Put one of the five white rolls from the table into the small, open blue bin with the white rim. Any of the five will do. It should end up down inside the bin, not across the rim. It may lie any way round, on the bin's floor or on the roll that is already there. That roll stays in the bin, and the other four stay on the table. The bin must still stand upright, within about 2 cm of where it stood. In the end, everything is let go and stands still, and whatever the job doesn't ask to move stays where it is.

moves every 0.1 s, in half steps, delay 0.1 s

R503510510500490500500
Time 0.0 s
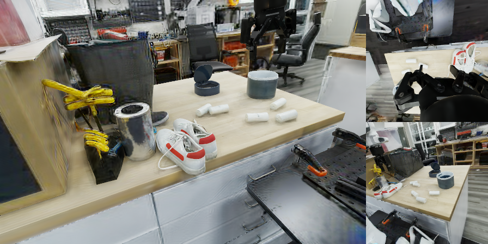C528 R559531389509600499405508469087e630429304

R508520521500482502500
R512536537500468502500
R519548552500458502500
R522556561498452502500
R520562562498448502500
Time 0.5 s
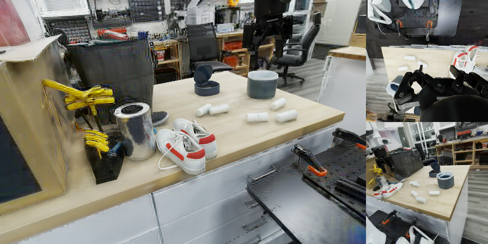C528 R561535393508600500411507455087e629428307

R520564562498446504500
R518566560498446504500
R516566558500446502500
R516566556500446502500
R514568554500444502500
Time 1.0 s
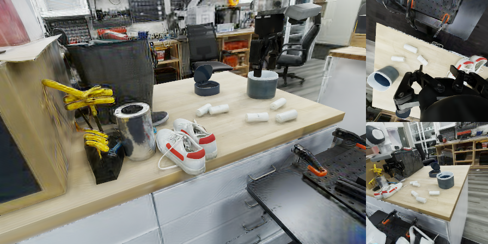C528 R565548403505600500432503427087e625425320

R514568554500444502500
R513570552500444502500
R513572552500446502500
R511574549500446502500
R511574547500446504500
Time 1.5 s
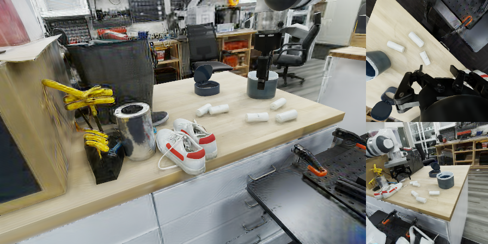C528 R568561411503600500459501409087e619425332

R507570545500448502500
R506564541500452502500
R500554538500460502500
R497534532502472502500
R497526528502478502500
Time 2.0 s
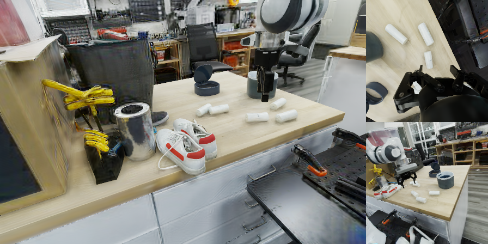C528 R570572416502600499485500401087e614426344

R497522526502480502500
R498520524502482502500
R498520524502484502500
R498516522502488502500
R498514522502492502500
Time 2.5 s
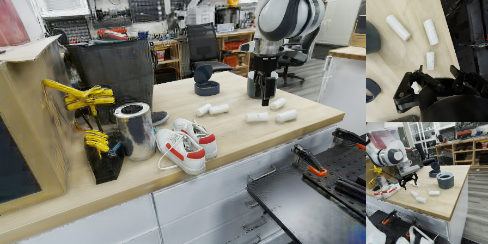C528 R570576417501600500495500400087e612428348

R498514522502494502500
R500516522
R500512520
R500508518
R498504518
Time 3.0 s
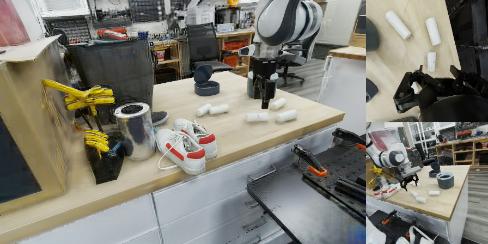C528 R570579418501600499498500400087e610429351

R498500518
R499498514
R499500510
R500500504
hold
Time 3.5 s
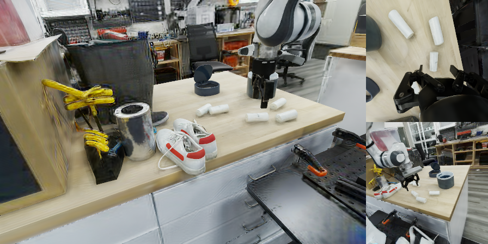C528 R570579420501600501498501400087e610429352

hold
hold
hold
R496524498
R494544499498498502500
R494548497
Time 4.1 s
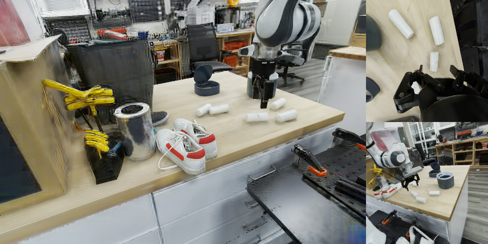C528 R569580420500600501498501400087e609430354

R494552497
R494548499
R494542501
R492536501
R492526501
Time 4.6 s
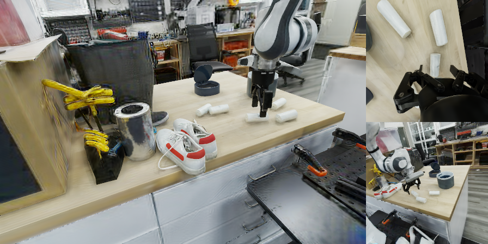C528 R570589420500600500499500400087e605433360

R492522501
R492518499
R492518499
R494518497
R494514497
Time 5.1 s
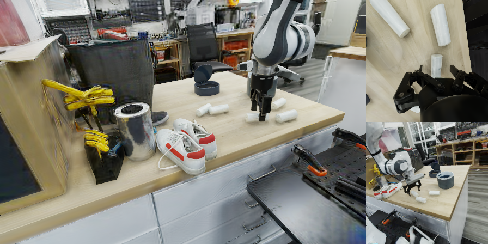C528 R570593420500600500499500400087e604435363

R492512497
R492508499500498500460
R492504499500498500460
R492502499500498500460
R492500497500498500460
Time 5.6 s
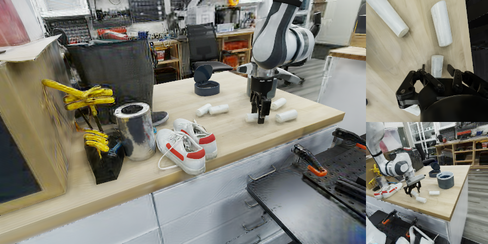C528 R570594420500600500499500400069e603436365

R494500497500498500460
R494500497500498500460
R496500498500500500460
R500500500500500500464
R500500500500500500470
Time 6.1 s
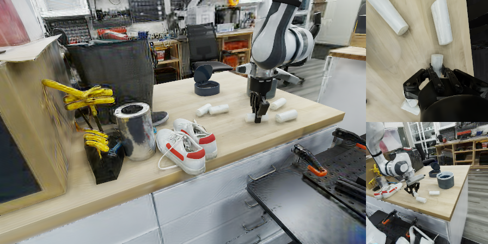C528 R569594420500600500500500400030e602436365

R502500500500500500470
R502500500500500500470
hold
hold
hold
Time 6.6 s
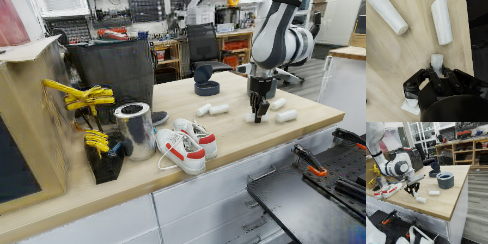C528 R568594420500600499499499400030e603436365

hold
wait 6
R500478500
R500456500
R505420511500512500490
R510388515500522500490
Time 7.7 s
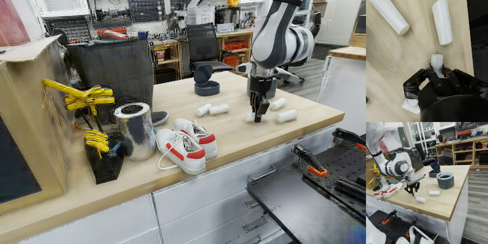C528 R568592421499600500499500400030e605435363

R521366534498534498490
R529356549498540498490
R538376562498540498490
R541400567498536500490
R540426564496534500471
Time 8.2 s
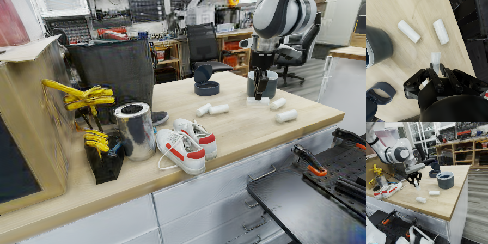C528 R573571432499600502478502402019e611429353

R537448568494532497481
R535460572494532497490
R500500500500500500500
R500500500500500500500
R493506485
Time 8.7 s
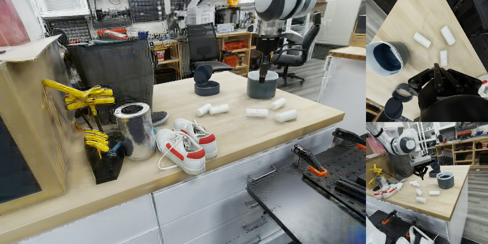C528 R578565441499600502467502406000e614429353

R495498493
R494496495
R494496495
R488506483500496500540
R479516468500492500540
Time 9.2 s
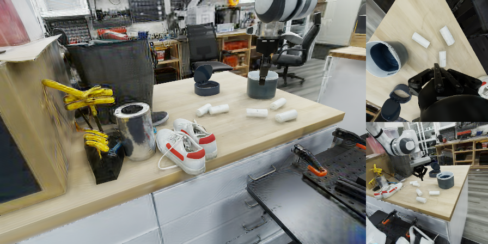C528 R578566441499600502467502406001e614429353

R475530455498486500540
R473540449498484500540
R477540451498484500540
R482534464498486500540
R487530472498488500540
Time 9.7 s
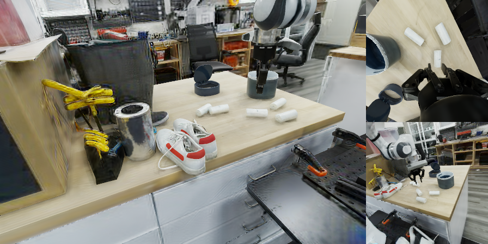C528 R573571434500600501474501404044e612429353

R490528479498490500539
R492526483500492500530
R492524485500492500521
R492522485500492500512
R493518487498492500500
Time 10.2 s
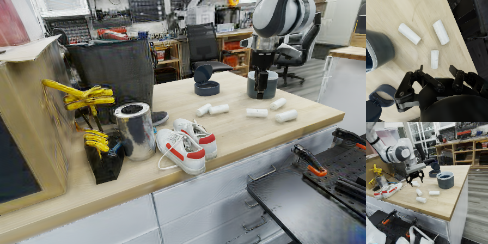C528 R572575430500600501478501402087e610430354

R495518489
R495518491
R497518494
R497514494
R497510494
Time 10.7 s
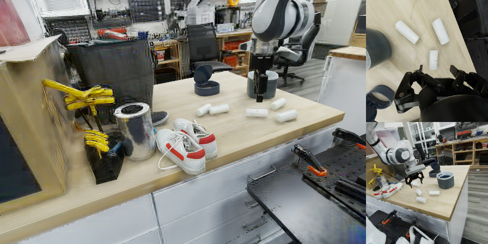C528 R571578429500600500480500402087e610430356

R496506496
R498504496
R498504496
R498504496
R498504496
R498502498
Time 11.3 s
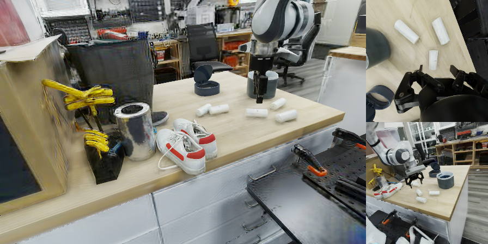C528 R571578429500600500481500402087e609431356

hold
hold
hold
R502526500
R502546502500502502500
R504550502
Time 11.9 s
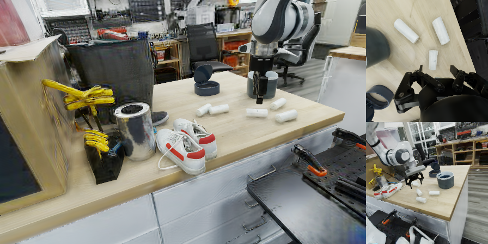C528 R571579428500600500481500402087e609431357

R504554502
R504548504
R501542506
R499536506
R497526508
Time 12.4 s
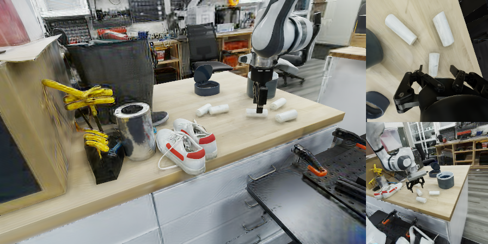C528 R572589428500600500481500402087e606435363

R497520508
R497518510
R497518510
R497518510
R495516510
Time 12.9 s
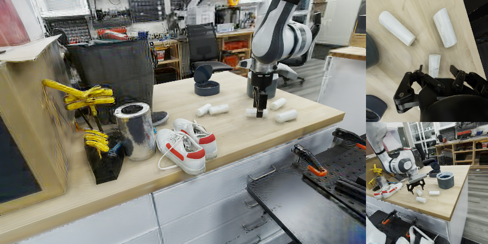C528 R572593427500600500481500402087e604436366

R495514510
R495510510500504502460
R497506510500504502460
R497502510500504502460
R497500510500504502460
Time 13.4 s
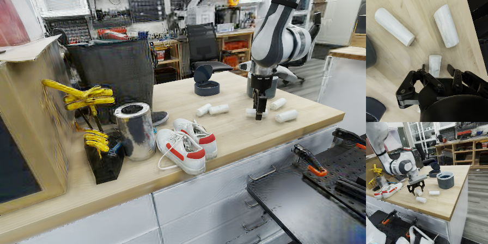C528 R572595428500600501481501402064e603437368

R497500510500504502460
R497500510498504502460
R497500508498502500460
R498500504498500500464
R500502500498500500470
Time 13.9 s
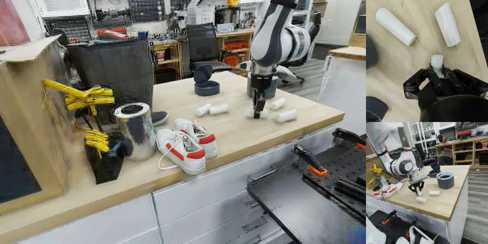C528 R571594429499600501480501402030e603438368

R500502498498500500470
R500502496498500500470
R500502496
R500502496
R500502496
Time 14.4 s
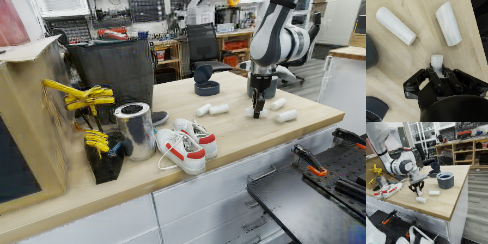C528 R571594429499600501480501402030e603438368

R500502496
R500502496
R500502496
R502502496
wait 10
R502478498
R502456498
R505418507500510500490
R506380523502520500490
R513350552506532501490
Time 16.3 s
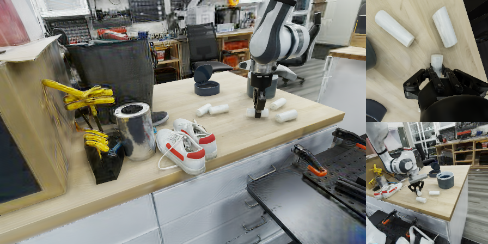C528 R572591428500600497478497403030e605436365

R522336575508538501490
R521372565508530501490
R527400569508528501490
R529424573506526501490
R531432584506528499490
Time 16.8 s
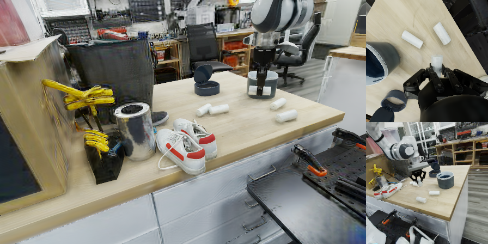C528 R576572437500600497462497408030e611430357

R523444573506522499490
R524450581506524499490
R527458589506526499490
R534460602506528499490
R527468587506522499490
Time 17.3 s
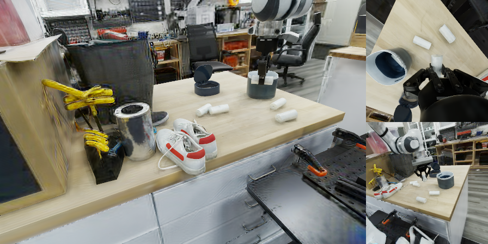C528 R581565448499600498450498413030e613431359

R527472591504524498490
R526476595504526498490
R531474608504530498490
R523476591504524498490
R526480593504524498490
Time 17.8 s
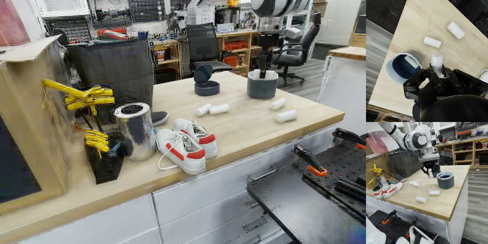C528 R587564461500600498439498420030e612434365

R526482597506524499490
R530480602506526499490
R527480591506524499490
R524480583504522498490
R520480575504518498490
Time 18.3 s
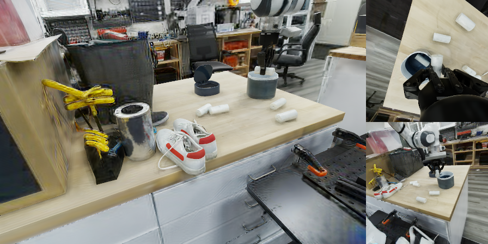C528 R592564473499600497431497428030e612439373

R517480568504516498490
R516480562506516497490
R512478556506514497490
R511478551506514497490
R508476541506510497490
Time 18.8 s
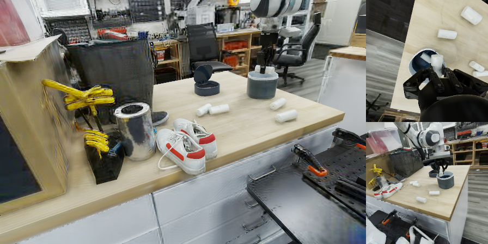C528 R595565480499600497427497432030e611442377

R510474541506510499490
R510474539506508499490
R512474541506508499490
R512474539506506497490
R508474535506506497490
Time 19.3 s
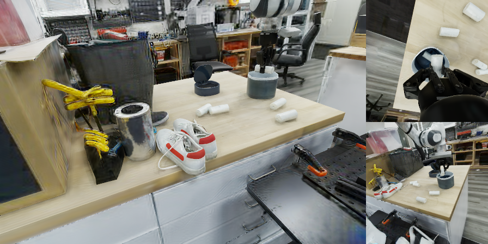C528 R596565482499600497425497433030e611443379

R507474531506506497490
R505474529506506497490
R505474527506506497490
R505474525506506497490
R506476521504504496490
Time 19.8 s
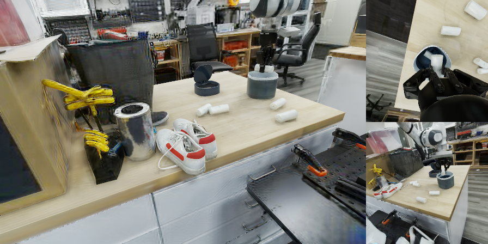C528 R596564484499600498425498434030e611444380

R505484513
R502492504
hold
hold
R504502496
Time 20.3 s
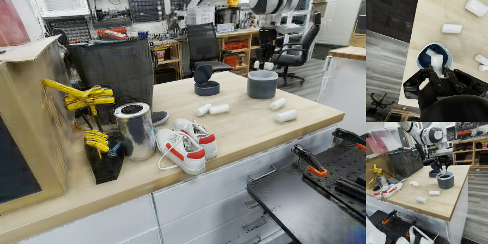C528 R596562487500600500424499435030e611444380

R506502499
R504502498
hold
hold
hold
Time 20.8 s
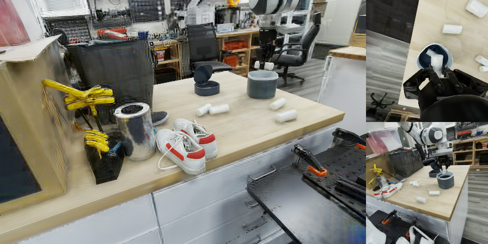C528 R596562486501600499424500435030e610445381

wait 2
R500520498
R502542498
R502570498
R500582502
R497582506
R495558510506500505490
R493546509506500505490
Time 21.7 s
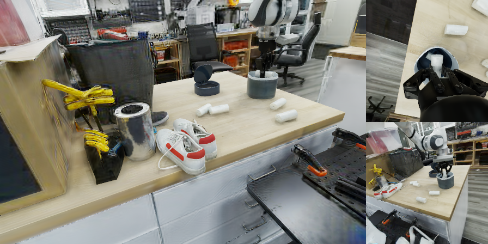C528 R598575485503600497424500435030e609448384

R493536509505500507490
R491532509505500507490
R491530509505500507490
R491524509505500507490
R491522507505500507490
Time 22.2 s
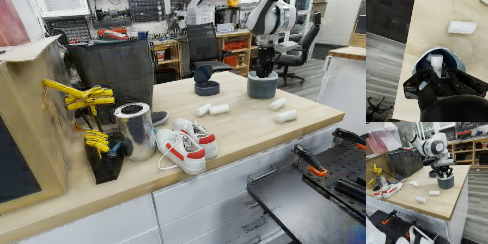C528 R598581485503600498424501435030e608451387

R491520507503500506490
R491520507503500506490
R491518509505500509490
R491516511505500509490
R493514511505500509490
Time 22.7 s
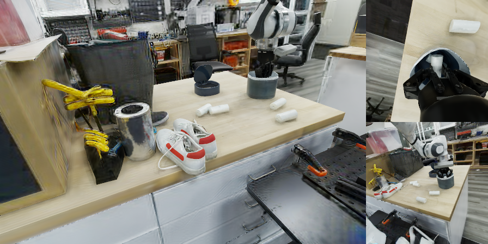C528 R598584485503600498424501435030e608452388

R491510509505500507490
R491506509505500507490
R489504509503500506490
R491504509503500506490
R491502509503500506490
R491502507503500506490
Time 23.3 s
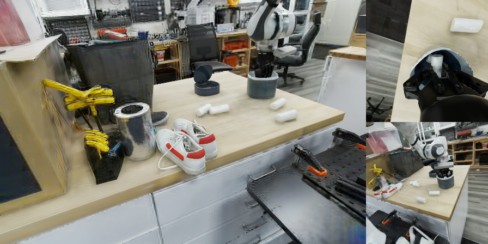C528 R597585485503600499424501435030e608453389

R493502505503500506490
R498502502
hold
hold
hold
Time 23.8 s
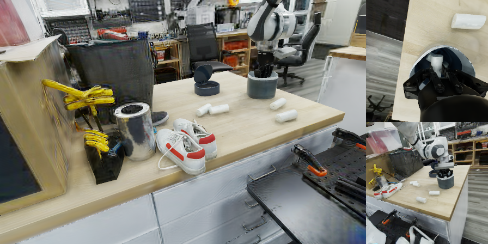C528 R597585486500600500424500435030e609453389

hold
hold
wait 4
R500496500500500500514
R500496500500500500512
R500496500500500500512
